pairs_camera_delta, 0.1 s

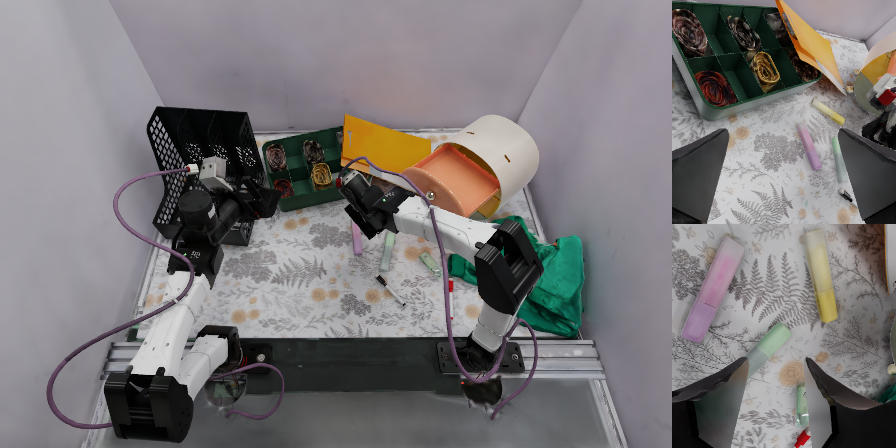R 112 -8 978, 1 -9 100, 77 -63 -7, 46. L -172 -71 861, 40 -68 62, 82 -4 -57, 90. Camera 955, -2 -52 -86

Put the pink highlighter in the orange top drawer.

R: position x=-44 y=+8 z=+36 rotation rx=-4.1 ry=-3.9 rz=+25.8 grip=+1 | L: position x=+0 y=+0 z=+0
